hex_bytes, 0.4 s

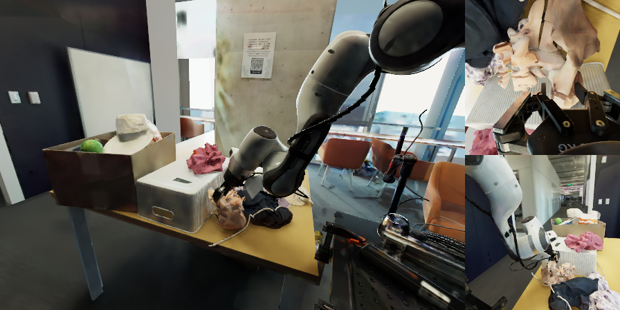R -31 391 652, -39 86 34, -54 9 -83, 56. Camera 503, 1 31 95, 100 -5 0

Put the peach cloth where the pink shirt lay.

8007FD7F9800800800612
